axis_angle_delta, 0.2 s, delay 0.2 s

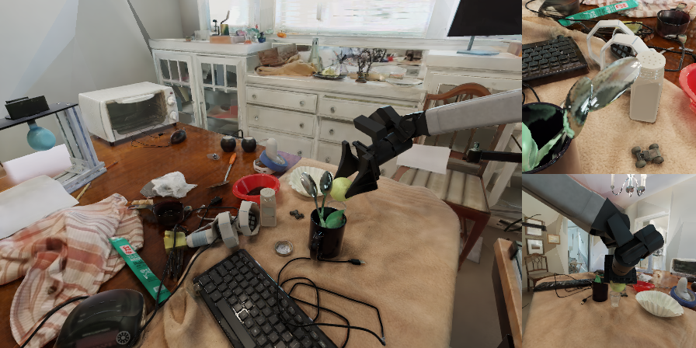R 506 -91 117, 60 68 -42, 75 -67 -1, 60. Camera 373 522 509, 46 -73 -51, -85 -53 0

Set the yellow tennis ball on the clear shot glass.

position: 0.3 0.8 -1.9; rotation: 0.73 0.68 -0.10 1.4; gripper: 5.5
